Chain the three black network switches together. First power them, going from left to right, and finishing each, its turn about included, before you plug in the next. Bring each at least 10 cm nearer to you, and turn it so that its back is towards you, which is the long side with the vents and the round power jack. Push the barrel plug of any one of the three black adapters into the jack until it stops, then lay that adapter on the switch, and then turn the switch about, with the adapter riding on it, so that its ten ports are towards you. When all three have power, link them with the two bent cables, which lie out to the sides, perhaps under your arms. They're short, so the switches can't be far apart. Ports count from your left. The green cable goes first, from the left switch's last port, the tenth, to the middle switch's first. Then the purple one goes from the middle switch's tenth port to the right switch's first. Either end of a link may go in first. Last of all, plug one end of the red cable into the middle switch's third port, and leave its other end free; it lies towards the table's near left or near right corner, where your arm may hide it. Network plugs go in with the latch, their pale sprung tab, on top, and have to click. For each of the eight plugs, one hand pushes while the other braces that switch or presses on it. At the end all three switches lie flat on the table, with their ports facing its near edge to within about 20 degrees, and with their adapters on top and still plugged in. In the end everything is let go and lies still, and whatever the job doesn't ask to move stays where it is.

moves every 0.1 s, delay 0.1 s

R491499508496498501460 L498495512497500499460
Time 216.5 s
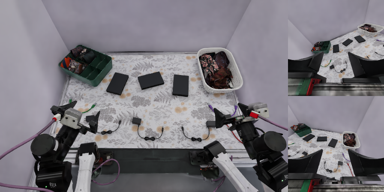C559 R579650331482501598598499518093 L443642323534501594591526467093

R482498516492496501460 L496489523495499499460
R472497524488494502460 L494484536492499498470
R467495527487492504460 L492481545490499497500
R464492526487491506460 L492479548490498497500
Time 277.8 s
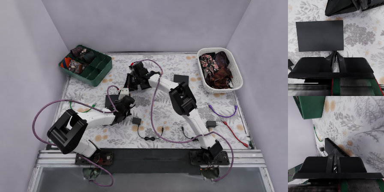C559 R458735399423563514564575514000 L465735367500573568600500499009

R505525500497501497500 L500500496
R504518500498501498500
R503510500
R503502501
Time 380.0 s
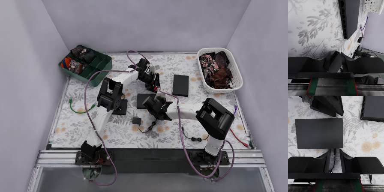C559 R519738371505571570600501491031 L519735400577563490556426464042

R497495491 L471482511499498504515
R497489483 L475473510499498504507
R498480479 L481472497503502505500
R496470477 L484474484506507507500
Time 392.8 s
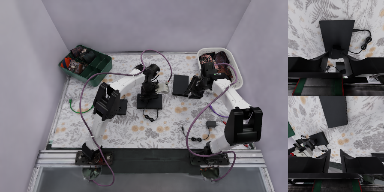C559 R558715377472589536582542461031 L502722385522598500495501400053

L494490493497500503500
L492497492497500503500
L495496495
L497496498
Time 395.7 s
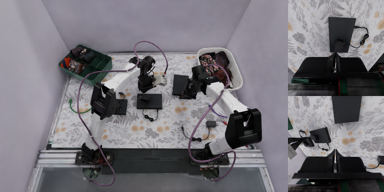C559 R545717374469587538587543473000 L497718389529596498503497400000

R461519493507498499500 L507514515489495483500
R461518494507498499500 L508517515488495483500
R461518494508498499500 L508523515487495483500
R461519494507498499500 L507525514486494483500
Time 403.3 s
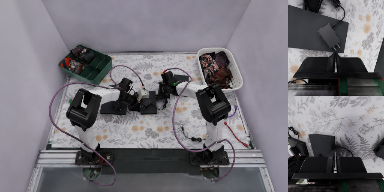C559 R516742390461584538591542499000 L490737367566575495517478404000

L502500502
L502500501
L502500501
L502500501
L502500501
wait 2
R501500501496498501500 L499499512500497494500
R503500502492495502500 L496497522500493489500
R502499501491494503500 L496497527500492486500
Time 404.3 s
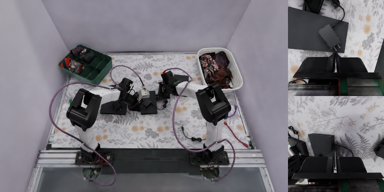C559 R516742390461585535591542499000 L490737367567574495517478404000

R499499500491493504500 L495497528499491484500
R492499498494493504500 L502492520503494488500
R487498500496494504500 L509488510505497492500
R483500503496494503500 L511488501508497495500
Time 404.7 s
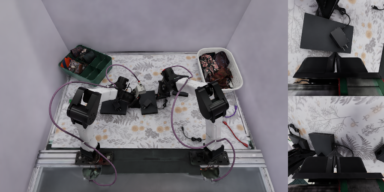C559 R515742390457586526590544500000 L490737373575566500522476405000

R479500506494494504500 L513488495511496496500
R474500505492493505500 L516487490513495496500
R470500501491492505500 L518487488512493496500
R471501495489493504500 L518487492512491496500
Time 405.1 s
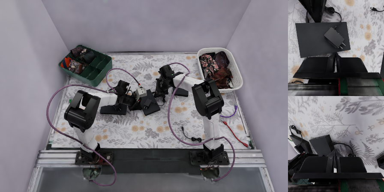C559 R510742394454586521589546501000 L493736367576564507523482404000

R472502491489494503500 L517486498512489496500
R473504488488495502500 L517486503512488496500
R476505486487496501500 L517485506512487496500
R477506485488497500500 L515486509512487496500
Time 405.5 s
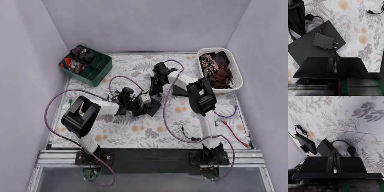C559 R501741394451586513587549503000 L499736361577562515528489405000

R478507484488497499500 L514488511511486496500
R479507482489497499500 L512491512510486497500
R480507482490497499500 L510495513509486498500
R481507482491498498500 L510495516508487499500
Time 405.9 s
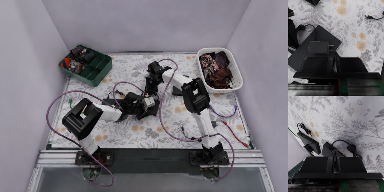C559 R493742392449586506586551503000 L504736359577560524533494406000

R482506482492499498500 L510495518507488499500
R491507488494500497500 L505493518506490499500
R500508493495501497500 L500491516505491499500
R507508502497502496500 L496491510503493500500
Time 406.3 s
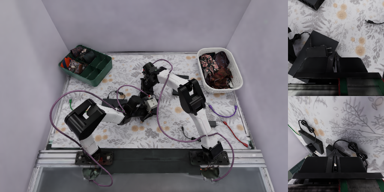C559 R488741389448586502586551504000 L508736359576558529537497407000

R509508508499503497500 L496491507502494500500
R509508511500503497500 L495491504501495500500
R509507513501503497500 L495492501501496500500
R508506515502503497500 L494492499500497500500
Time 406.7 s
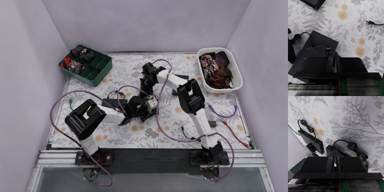C559 R488742389449586501586551503000 L508736359575559530539497408000

R509506515502503497500 L494493499
R508505514503503498500 L494495503
R507504512504502498500 L494498506500497501500
R507504511503502498500 L495498507500497501500
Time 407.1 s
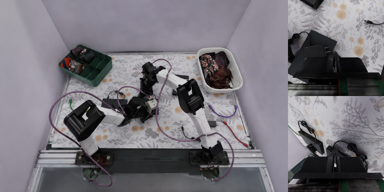C559 R487742390449586500586551503000 L508736357575559530539497408000

R507504511503502498500 L495498507500497501500
R507504511504502498500 L495497507500497501500
R507504511503502498500 L495497507500497501500
R507504511503502498500 L495497507500497501500
R507504511503502498500 L496497507
R507504510503502498500 L497497506
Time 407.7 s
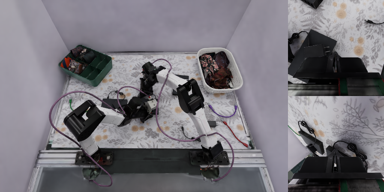C559 R488742390449586501586551502000 L508736357575559529539497408000

R505503509503502499500 L497497505
R502502505 L497497505
R500502502 L497497504
R500502498 L499497503
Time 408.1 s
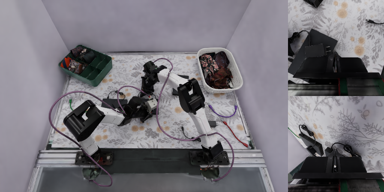C559 R489742393450587505587550502000 L507736358574561530540497408000

R500502497 L501497502
R500502496 L502497501
R500502496 L502497501
R501503496 L502497501
R501502496 L502497501
R501502497 L502497501
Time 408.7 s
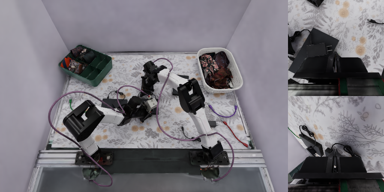C559 R490743393450587505587550502000 L506736358573561531541497409000

R500500498 L502497501
L502497501
L502498500
L502498500
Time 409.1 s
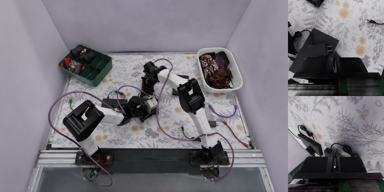C559 R490743393451587504587549502000 L506736358573561531541497409000

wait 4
R499498500
R503495503500500500540 L496496498
R507492506500500500540 L491493495
R512484509500500500540 L484488492
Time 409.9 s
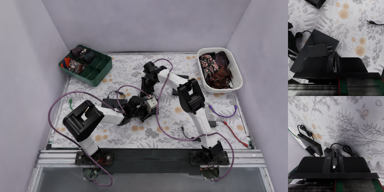C559 R488741393448585504585552503037 L507734359574558532541498409000

R521482511500501497515 L476488486
R522472512500502497511 L475488483496500505500
R518462512501502497505 L478489482494501506500
R522460515503503495500 L486495486489499508500
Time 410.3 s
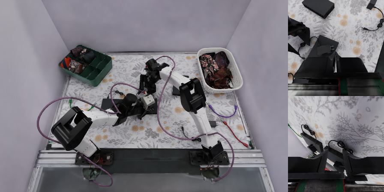C559 R493737396449586504586551502051 L503722358577554535542500409000

R529462518505503493500 L493501491486497508500
R535469519505505491500 L497505495484495508500
R543477523505506490500 L499511495481492508500
R546482526506507489500 L499516495479490508500
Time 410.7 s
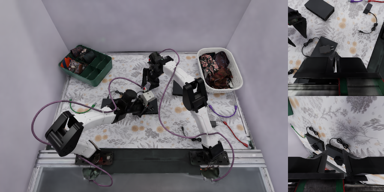C559 R500729402454588509589546501051 L504716359575557533544494411000

R547485527507506489500 L501518496478489509500
R547490527507506489500 L500520497478488509500
R547493528507506489500 L501519497478487509500
R547495529508506489500 L502519496478487509500
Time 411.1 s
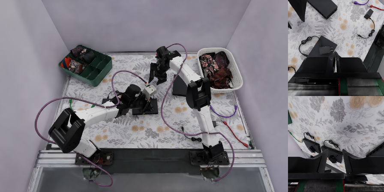C559 R513726410461591517592539499051 L506715361571563532554482418000

R546495530508506488500 L503519495479487509500
R547498530508506488500 L504519495479487509500
R546498530508507488500 L503519494479487509500
R547501529507507489500 L504519495479486509500
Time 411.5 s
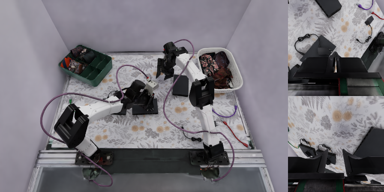C559 R525724418470592526595532497051 L509714363566569530563471428000

R548502530508507489500 L504519495480486510500
R546502531508507490500 L504519494481486510500
R546501532509507490500 L503519494481486510500
R545500535511507490500 L502519494481485510500
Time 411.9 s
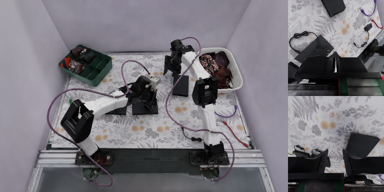C559 R539725425479592532597524492051 L512713365561574528572463441000

R543499536512506490500 L502519495481485510500
R542502536512506490500 L502519495482485510500
R539505535511506490500 L501520494483486510500
R536508533510506491500 L500520493484488511500
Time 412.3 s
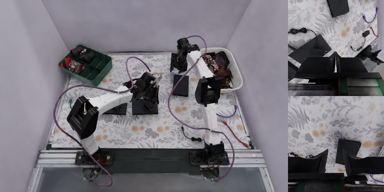C559 R550726432488591540598518489051 L515712367556578527579458456000

R531508530509506492500 L499520492485489510500
R523503524508504494500 L497521491488492510500
R518503521507504495500 L496521490489493510500
R515504518506503496500 L497521491489493510500
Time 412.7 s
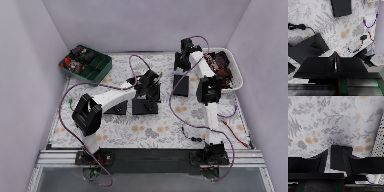C559 R557729437493590544598514487051 L517711367552582525584457467000

R514507516505503496500 L499520492490493509500
R514510514504503496500 L499520493490494509500
R514512512503504496500 L497521492491494509500
R514514511503504496500 L497520492491495509500
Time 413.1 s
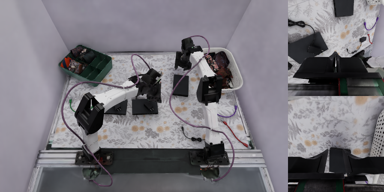C559 R558729440494588547598513487051 L518711368550583524586456474000

R514515510502504496500 L497520492491495509500
R514514509502503496500 L497519492492495509500
R512510509502503497500 L496520491493497509500
R511508507502503497500 L495521490494498509500
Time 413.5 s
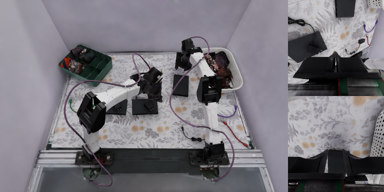C559 R560732441496588548598512486051 L519710368548585523587456479000

R510506506501503497500 L494522490494499508500
R509506505501503497500 L494522491495500508500
R509505505501503497500 L495521491495500508500
R509504505501503497500 L495519492496500507500
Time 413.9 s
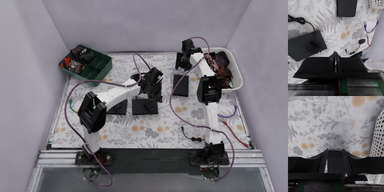C559 R560732441497588548598511486051 L518713368546586522589458481000

R508504505501502498500 L496513494497500505500
R506503504 L497504497
R503500504
R500497503
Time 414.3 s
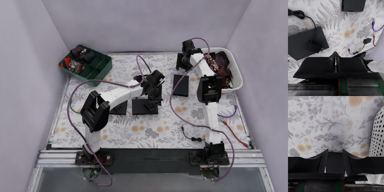C559 R563734442499588548598509484051 L518716366541589519591462482000

R498496502
R497496502
R498496501
R498496501
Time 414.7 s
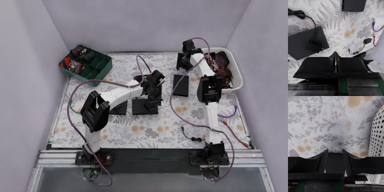C559 R563734442500587548598509484051 L518716366541589519591462482000

R498497500
R498497500
R498498500
R498498500
R498498500
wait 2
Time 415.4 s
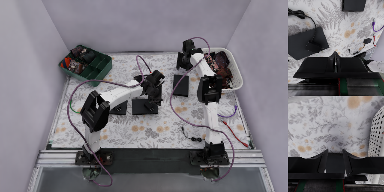C559 R563733443500587549598509484051 L517716366541589519591462482000

hold
R500505500
R500510500
R500514500 L501498501
R500515499 L501498501
R500518497 L501498501
R500517497 L501498501
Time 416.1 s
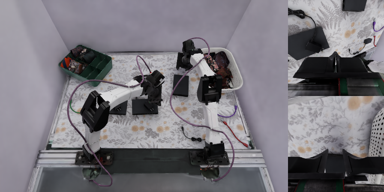C559 R563735444499587550598510484051 L517716366541589519591462482000

R500518498 L501498501
R500519498
R500520497
R500519497
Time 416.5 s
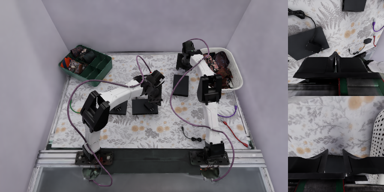C559 R563736444499586551598510484051 L518716366541589519591462482000

R500517496
R500515496
R499515495497500499500
R500515495497500499500
